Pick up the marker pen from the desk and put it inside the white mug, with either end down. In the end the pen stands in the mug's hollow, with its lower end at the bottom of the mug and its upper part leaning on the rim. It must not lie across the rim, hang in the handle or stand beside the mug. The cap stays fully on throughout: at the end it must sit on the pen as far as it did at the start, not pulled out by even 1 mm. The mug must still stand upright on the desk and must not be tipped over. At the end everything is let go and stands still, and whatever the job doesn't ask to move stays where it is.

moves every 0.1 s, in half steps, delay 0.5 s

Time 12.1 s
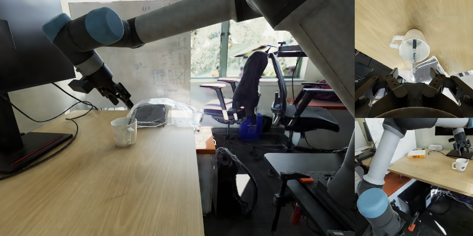C519 R454539409536583543422501562082

R502494500
R502496500
hold
hold
hold
hold
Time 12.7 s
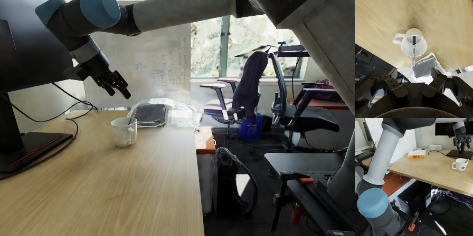C519 R453532408535583543422501562085

hold
hold
hold
hold
hold
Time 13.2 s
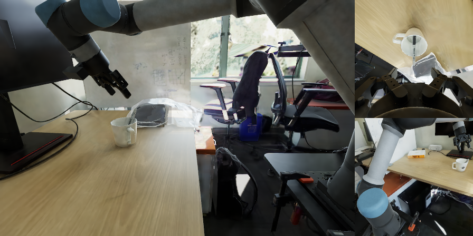C519 R453532408535583543422501562085

hold
hold
hold
hold
hold
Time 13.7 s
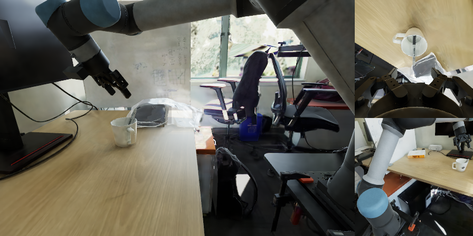C519 R453532408535583543422501562085

done
